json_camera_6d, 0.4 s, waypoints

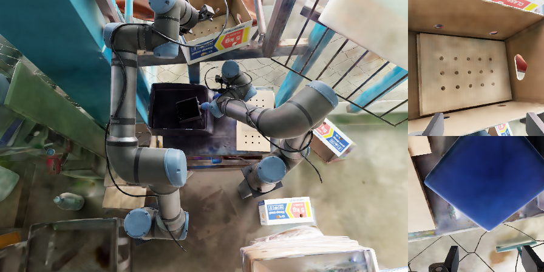R 132 -284 1511, 4 5 100, -99 -16 5, 70. L -12 -425 1070, 36 -15 92, 84 -38 -39, 87. Camera 2031, 0 -30 -95
{"right": {"position": [0.132, -0.284, 1.511], "rotation": [-0.164, 0.986, -0.037, -0.985, -0.162, 0.051], "gripper": 0.070}, "left": {"position": [-0.012, -0.425, 1.070], "rotation": [-0.410, -0.912, 0.017, 0.838, -0.384, -0.388], "gripper": 0.087}}

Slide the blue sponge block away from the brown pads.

{"right": {"position": [0.130, -0.278, 1.521], "rotation": [-0.159, 0.987, -0.037, -0.986, -0.157, 0.051], "gripper": 0.070}, "left": {"position": [-0.012, -0.425, 1.070], "rotation": [-0.410, -0.912, 0.016, 0.838, -0.383, -0.388], "gripper": 0.087}}
